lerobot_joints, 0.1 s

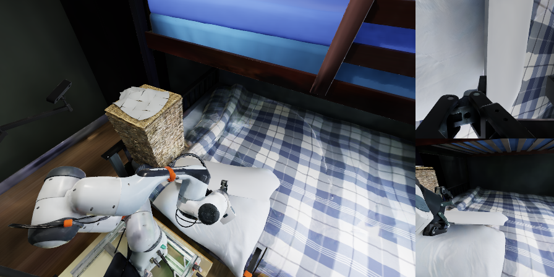R joints -35 -42 -15 -164 40 138 -5, 330 -225 387, 65 16 -74, 70 25 67, 65. Camera -107 -417 1258, 58 38 -72, 56 -83 0
{"j1.pos": -35.3, "j2.pos": -42.4, "j3.pos": -15.3, "j4.pos": -164.3, "j5.pos": 40.4, "j6.pos": 138.0, "j7.pos": -4.9, "grip.pos": 73}

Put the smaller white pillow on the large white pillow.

{"j1.pos": -28.8, "j2.pos": -40.2, "j3.pos": -27.2, "j4.pos": -168.1, "j5.pos": 51.0, "j6.pos": 140.4, "j7.pos": -18.9, "grip.pos": 72}
